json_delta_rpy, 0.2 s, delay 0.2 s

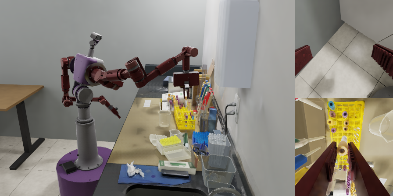R 419 -768 192, 2 -5 -100, -83 56 -5, 15. L 514 405 -398, 58 1 -81, -2 -100 -2, 92. Base. Head -42 33. Camera -689 -1942 762, 53 78 -34, 83 -56 0

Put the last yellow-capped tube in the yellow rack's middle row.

{"right": {"position": {"x": -2.6, "y": 0.3, "z": -20.8}, "rotation": {"roll": 0.2, "pitch": 0.5, "yaw": -0.1}, "grip": 0.09}}
